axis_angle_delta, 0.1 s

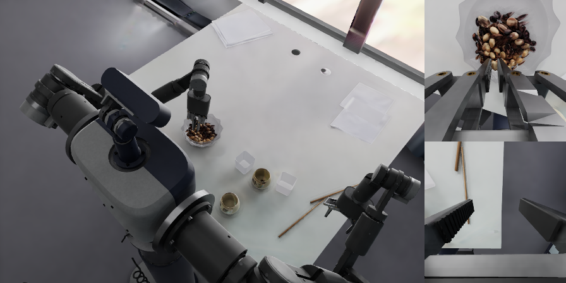R 450 -408 123, -4 1 -100, 1 -100 -1, 75. L 415 252 87, -9 4 -99, 40 -91 -8, 10. Camera -158 -403 1240, 41 40 -82, 70 -71 0

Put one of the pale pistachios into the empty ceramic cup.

right rotation: 0.85 0.00 0.53 0.1
left position: 0.0 -0.4 0.0; rotation: -0.36 -0.03 -0.93 1.9; gripper: 0.7
